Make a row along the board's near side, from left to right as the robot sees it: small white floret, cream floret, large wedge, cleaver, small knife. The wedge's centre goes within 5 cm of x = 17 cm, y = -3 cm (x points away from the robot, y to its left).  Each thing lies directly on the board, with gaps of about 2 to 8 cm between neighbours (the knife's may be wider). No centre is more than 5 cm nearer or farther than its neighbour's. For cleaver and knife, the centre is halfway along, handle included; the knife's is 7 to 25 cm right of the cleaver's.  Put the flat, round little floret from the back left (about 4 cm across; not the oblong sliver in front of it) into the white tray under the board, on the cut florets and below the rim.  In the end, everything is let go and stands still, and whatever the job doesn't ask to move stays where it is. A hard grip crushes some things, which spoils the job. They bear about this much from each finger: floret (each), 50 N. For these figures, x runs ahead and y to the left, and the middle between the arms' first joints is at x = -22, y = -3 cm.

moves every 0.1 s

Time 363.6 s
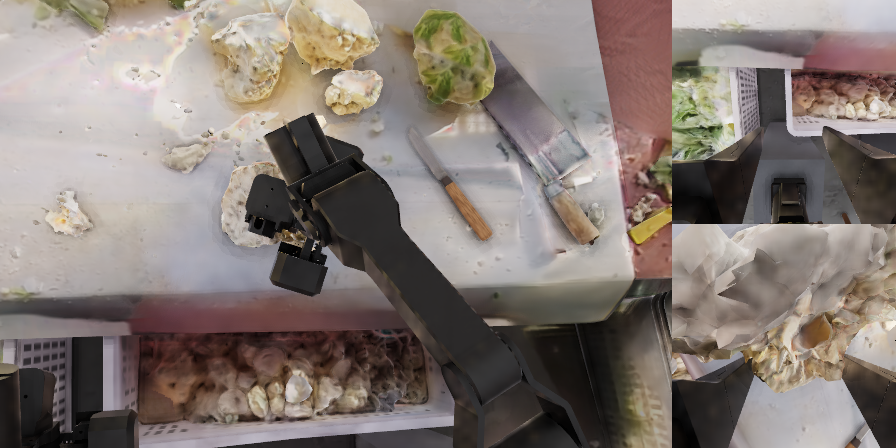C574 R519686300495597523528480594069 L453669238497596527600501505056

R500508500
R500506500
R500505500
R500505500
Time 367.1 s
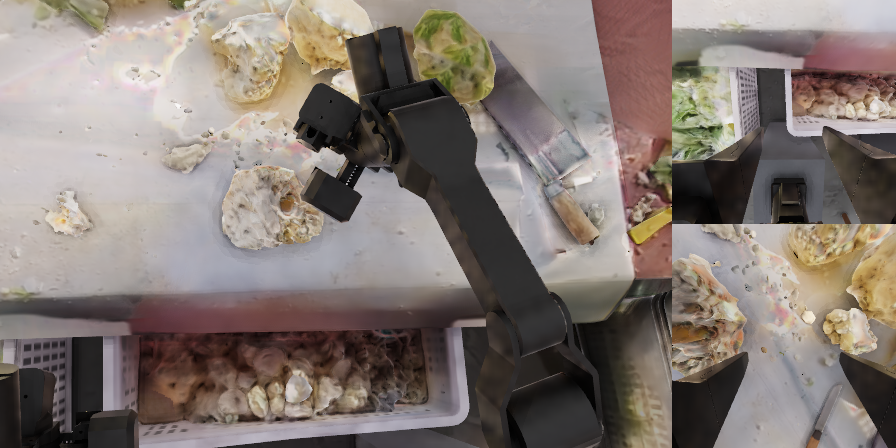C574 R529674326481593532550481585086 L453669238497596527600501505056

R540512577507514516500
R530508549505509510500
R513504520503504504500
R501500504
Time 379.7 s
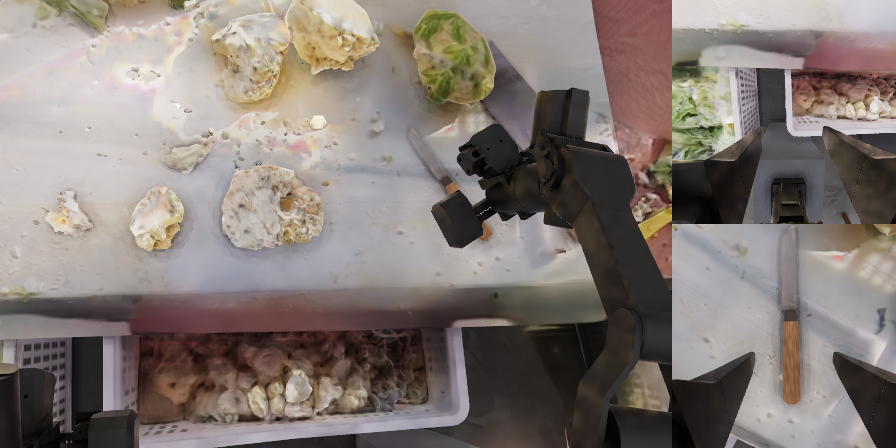C574 R576687309487597519584501554067 L453669238497596527600501505056

R498515503500500500488
R497515503500500500488
R498511502500500500488
R499507502
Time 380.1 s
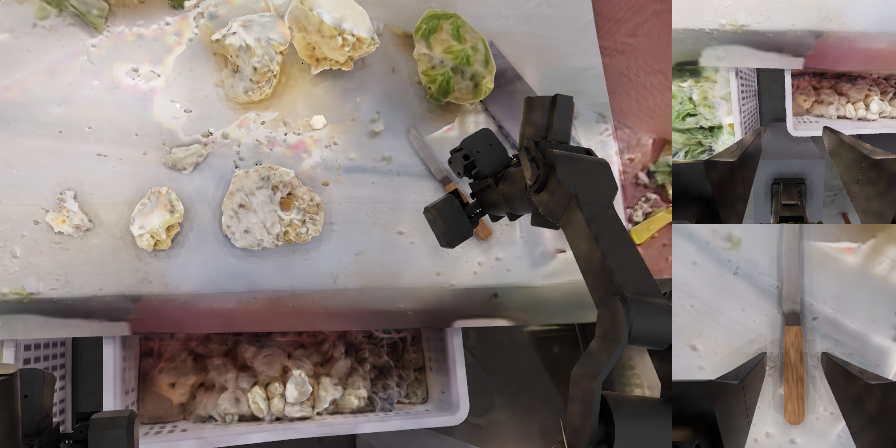C574 R575692310487597519584501554051 L453669238497596527600501505056

R500505501500500500496
R500506501
R499506501
R499504501500500500488
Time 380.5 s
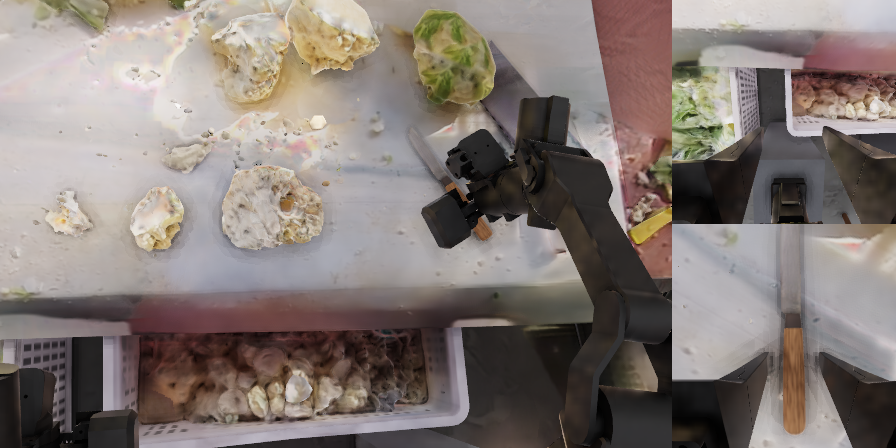C574 R575694311487597519584501554041 L453669238497596527600501505056

R500501500500500500488
R500500500500500500488
R501500500500500500488
R500501500500500500494
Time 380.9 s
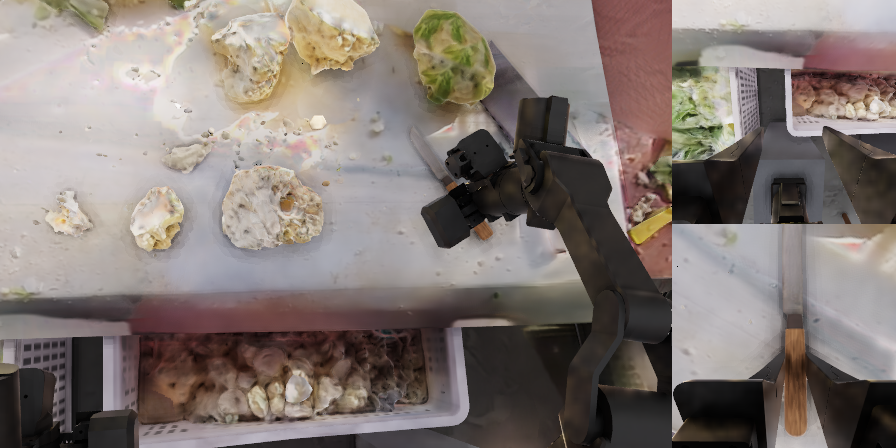C574 R575694311487597519584501554018 L453669238497596527600501505056

R500500500500500500491
R500500500500500500490
R500500500500500500491
R500500500500500500492
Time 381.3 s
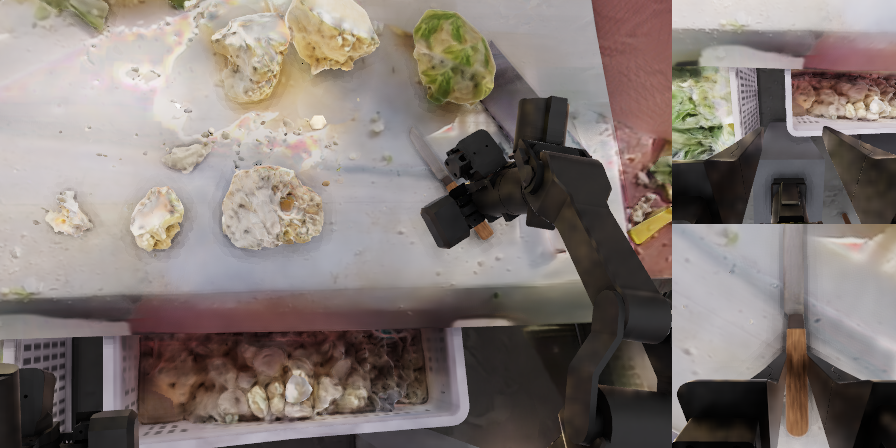C574 R575694311487597519584501554014 L453669238497596527600501505056

R500500500500500500495
R500500500500500500495
R501494499500500500504
R502489497
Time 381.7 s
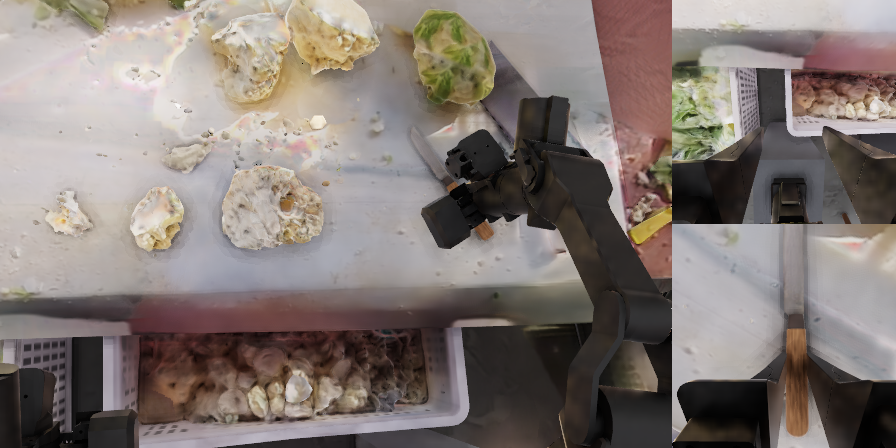C574 R575693310487597519584501554014 L453669238497596527600501505056

R503485497
R502487498
R502487498
R503486497
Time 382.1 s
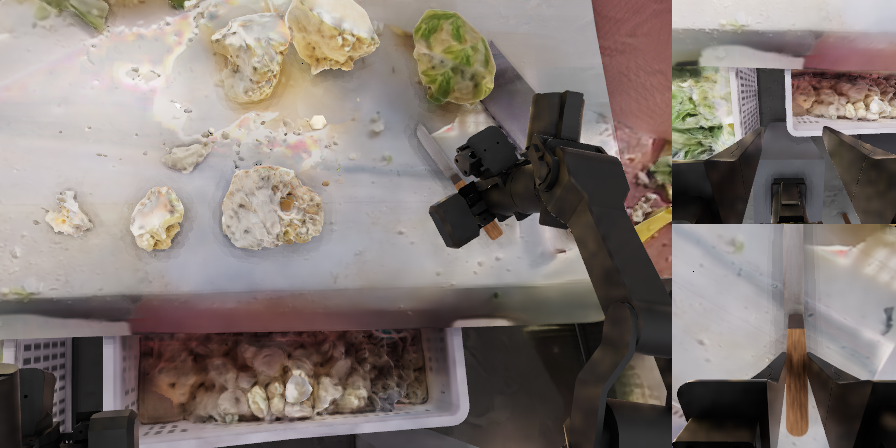C574 R576688309487597519585501553014 L453669238497596527600501505056

R503484497
R502487498
R502487498
R502485497
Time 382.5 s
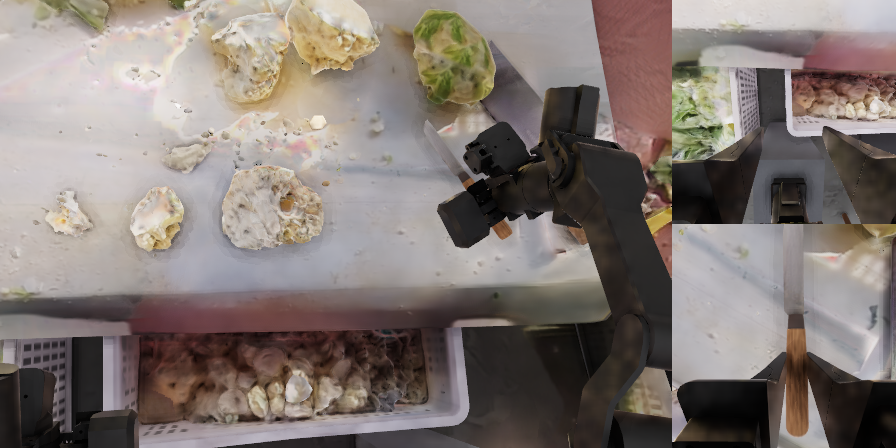C574 R577683309487597519585501553014 L453669238497596527600501505056

R502484497
R502487498
R501493499
R500497500
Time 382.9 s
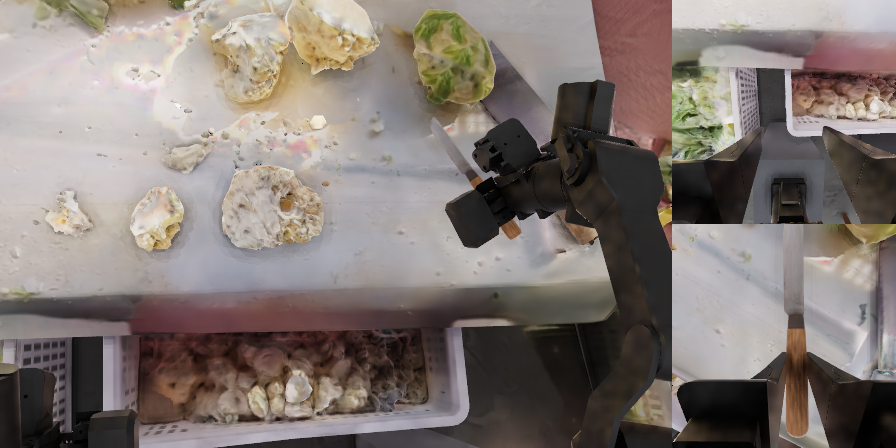C574 R578679308487597519585501553014 L453669238497596527600501505056

hold
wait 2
R499505498500507500500
R499510497500515500500
R499514496500519500500
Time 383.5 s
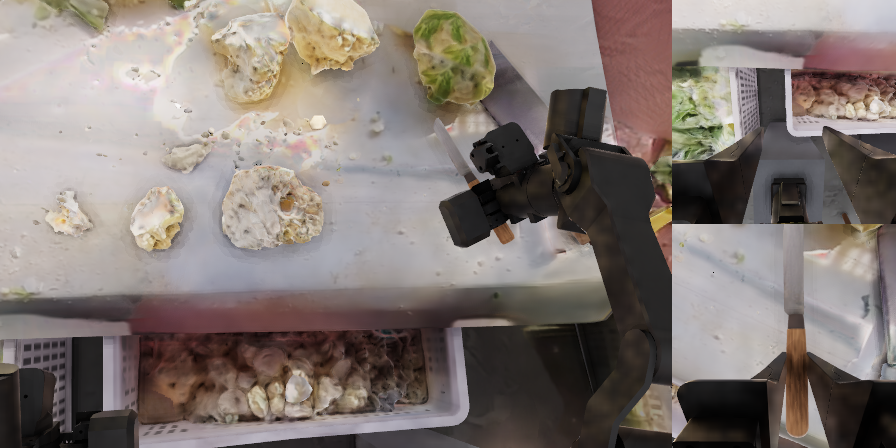C574 R577682307489597520591501542014 L453669238497596527600501505056

R500512497500519501500
R500512497500519501500
R499512497500518500500
R499513497500519500500
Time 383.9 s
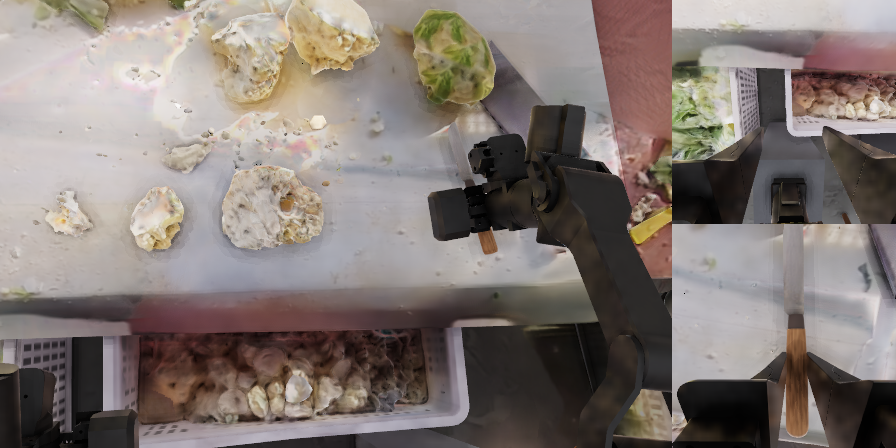C574 R577687306495597522598501518014 L453669238498596527600501505056

R500513497500518500500
R500513498501511501500
R500514499500504500500
R501510500
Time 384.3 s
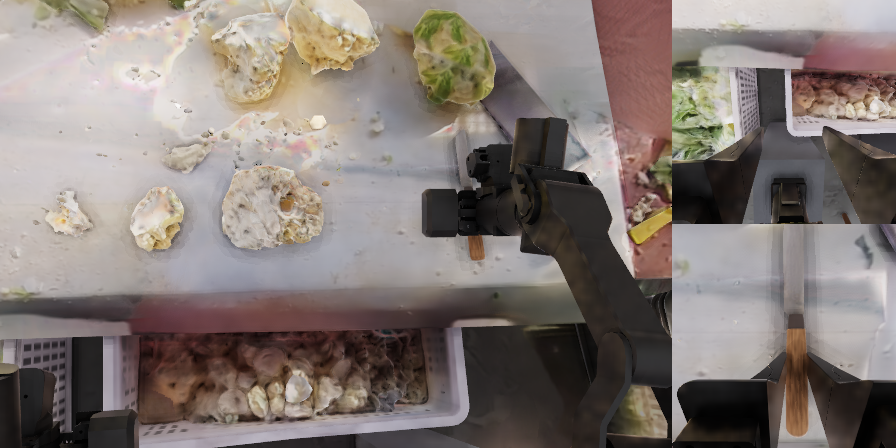C574 R577692305498597523600501505014 L453669238498596527600501505056

R500506501
R500505500
R500504500
R501505499
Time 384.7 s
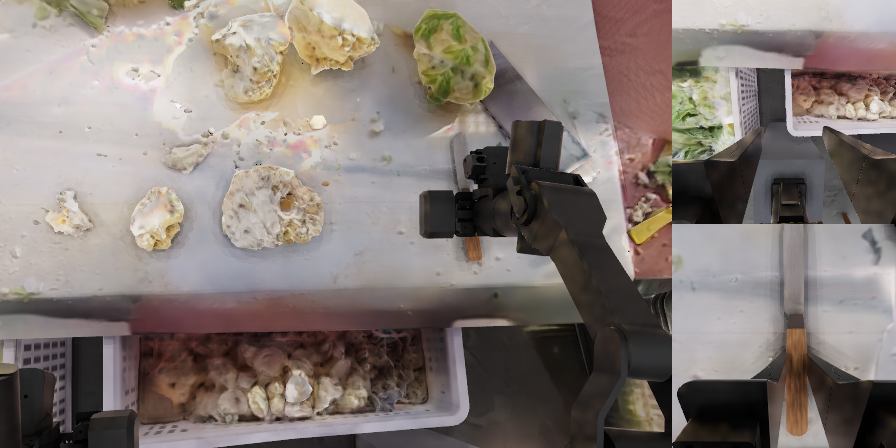C574 R576694305498597523600501505014 L453669238498596527600501505056

R500503500500500500529
R500502500500500500529
R500500500500500500519
hold
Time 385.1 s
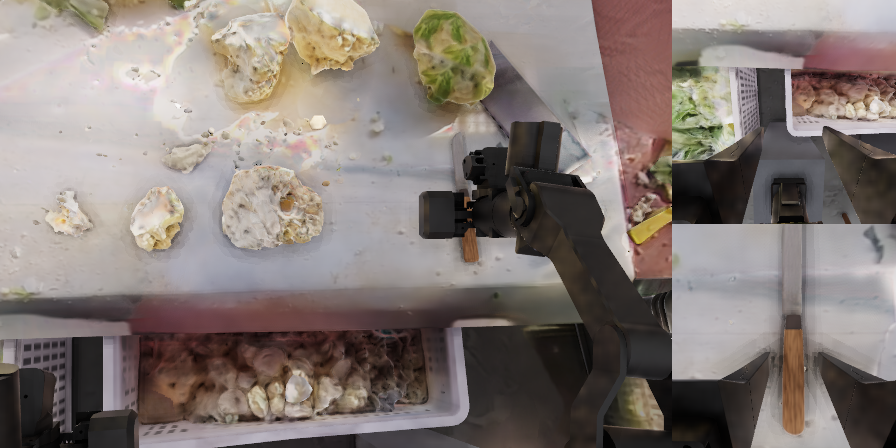C574 R577694305498597523600501505043 L453669238498596527600501505056

hold
hold
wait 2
R500495498
R500489497
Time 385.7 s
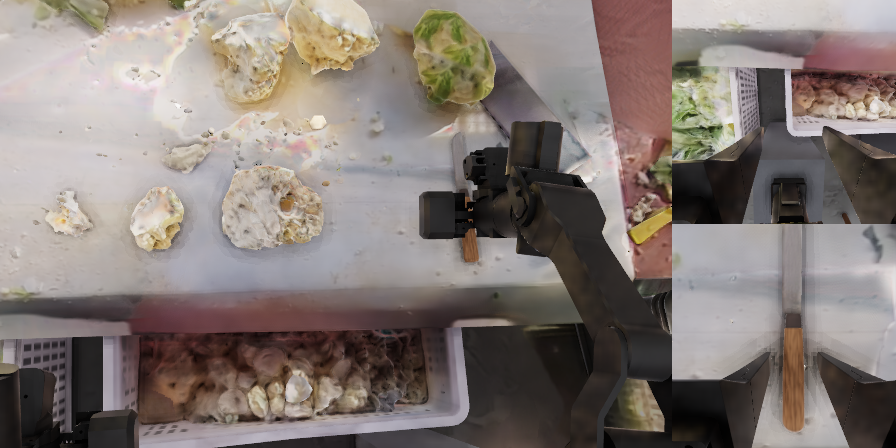C574 R577693305498597523600501505043 L453669238498596527600501505056

R500485496
R500485496
R500488496
R500488497
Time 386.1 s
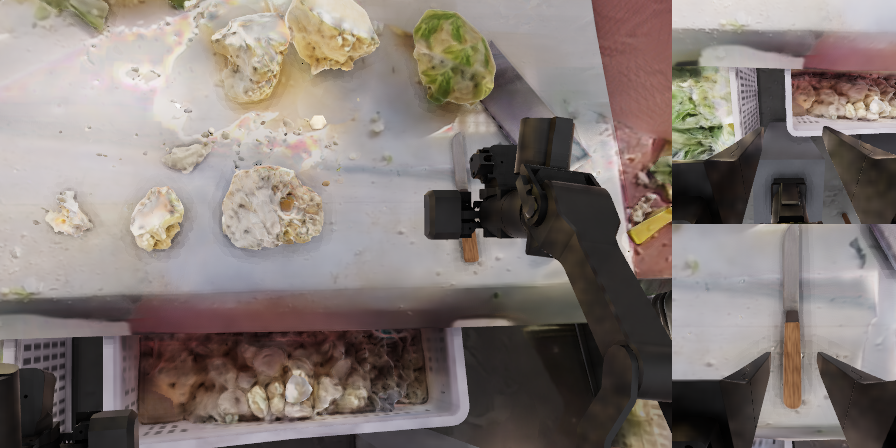C574 R577688303498597523600501505043 L453669238498596527600501505056

R501488496
R500485496
R500486495
R500488497
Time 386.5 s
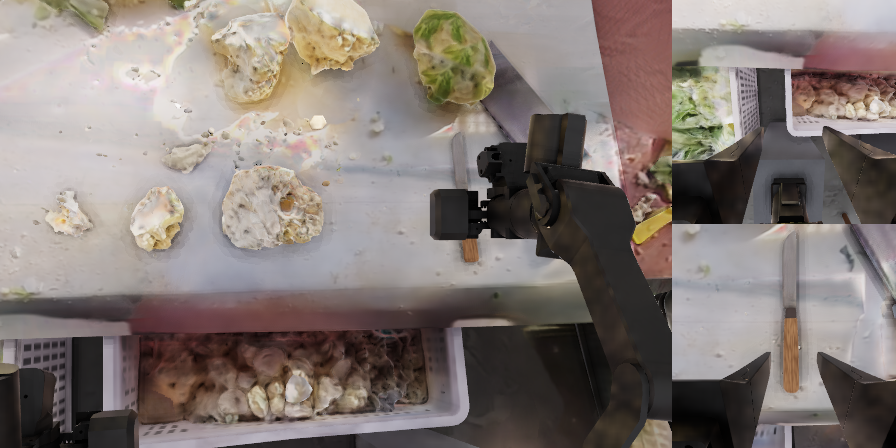C574 R577682302498597523600501504043 L453669238498596527600501505056

R500494498
hold
hold
hold
R503500501501499500500
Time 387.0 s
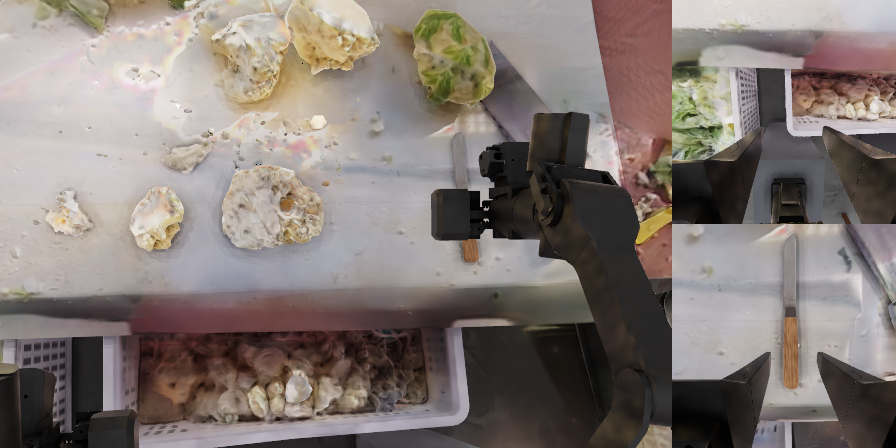C574 R577681302498597523600501504043 L453669238498596527600501505056

R508500504501496501500
R516501508501493501500
R524502511501490501500
R530503513502487502500
